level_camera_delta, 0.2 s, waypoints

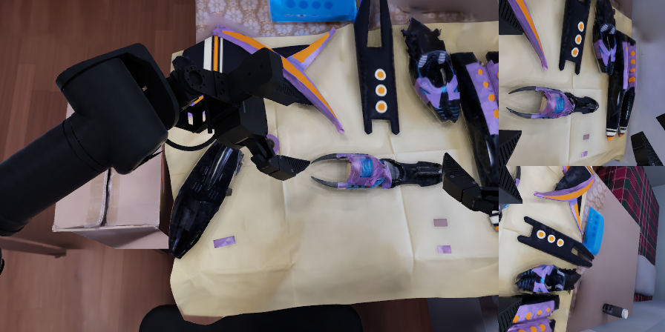R 338 626 228, -24 57 79, 96 -1 29, 108. L 91 680 263, 72 69 7, 13 -3 -99, 108. Camera 794, 0 96 29, 100 0 0

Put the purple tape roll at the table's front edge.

L476530508500503514500
